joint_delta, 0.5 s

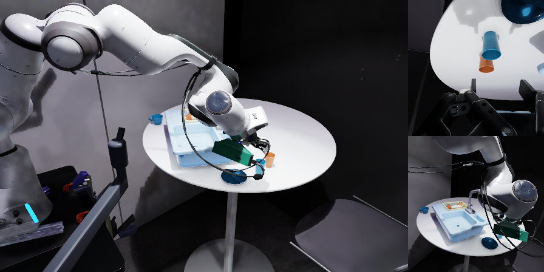R joints -39 36 17 -100 62 159 -97, 721 -277 137, 67 18 -72, -25 97 1, 64. Camera 39 -903 673, 51 71 -48, 81 -58 0

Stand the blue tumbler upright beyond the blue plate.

done
